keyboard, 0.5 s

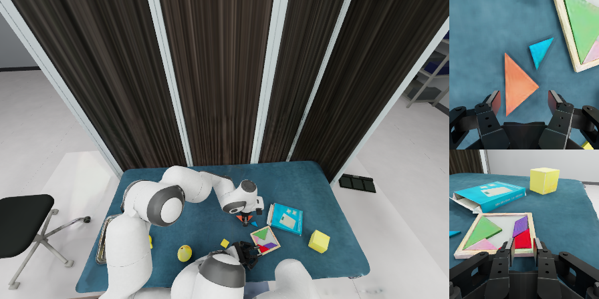R 160 1065 292, 88 35 32, 34 0 -94, 26. L 100 1052 463, 0 100 0, 2 0 -100, 63. Camera 1090, -1 72 69, 100 1 0

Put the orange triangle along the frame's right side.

R> x1 L> x1
